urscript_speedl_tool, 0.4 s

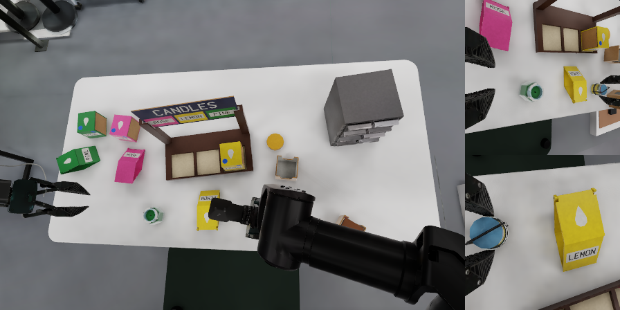R -71 823 20, -25 97 4, 19 1 98, 46. L -516 704 65, 64 77 0, 0 0 -100, 30. Camera 861, -15 96 24, 99 15 0

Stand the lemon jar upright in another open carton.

speedl(in_tool([0.026, 0.027, -0.159, 0.00, 0.00, 0.00]), a=5) # right
rq_move(255) # right
speedl(in_tool([0.000, 0.000, 0.000, 0.00, 0.00, 0.00]), a=5) # left
rq_move(174) # left
